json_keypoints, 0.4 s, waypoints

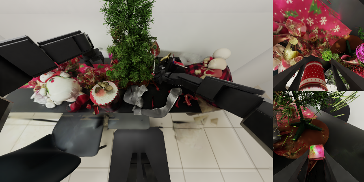R 662 -119 42, 52 74 -42, 82 -57 0, 35. L 648 293 185, 14 2 -99, 45 -89 5, 69. Base. Camera 220 22 559, 49 0 -87, 0 -100 0
{"right": {"points": [599.4, -208.7, 92.2, 639.7, -103.6, 42.2, 684.5, -134.9, 42.4]}, "left": {"points": [631.5, 291.4, 303.9, 668.2, 253.9, 187.2, 628.1, 333.0, 183.0]}, "base": [0.0, 0.0, 0.000]}

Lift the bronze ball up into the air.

{"right": {"points": [613.2, -187.7, 81.8, 656.2, -83.6, 33.3, 696.9, -112.7, 32.9]}, "left": {"points": [655.1, 291.4, 260.7, 697.7, 270.7, 141.6, 638.4, 338.5, 142.6]}, "base": [0.0, 0.0, 0.002]}
